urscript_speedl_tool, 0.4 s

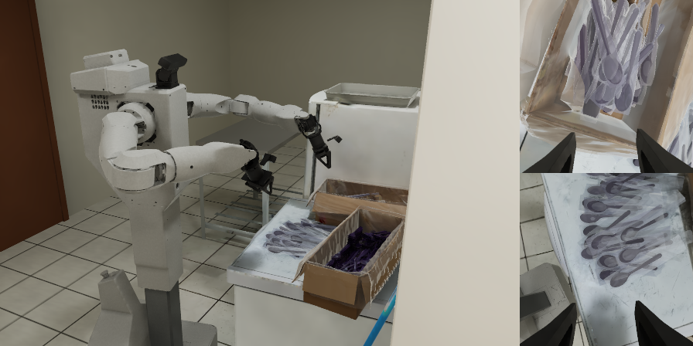R 18 654 1597, 34 84 42, 76 1 -65, 46. L 304 672 1944, 43 89 -16, -4 -16 -99, 47. Base. Head 0 29. Camera 917, 0 34 94, 100 0 0

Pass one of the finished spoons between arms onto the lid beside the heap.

speedl(in_tool([0.000, 0.001, 0.000, 0.00, 0.00, 0.00]), a=5) # right
rq_move(125) # right
speedl(in_tool([0.000, 0.000, 0.000, 0.00, 0.00, 0.00]), a=5) # left
rq_move(123) # left
set_base([0.041, -0.029, 0.024])
set_head([0.00, 0.00])
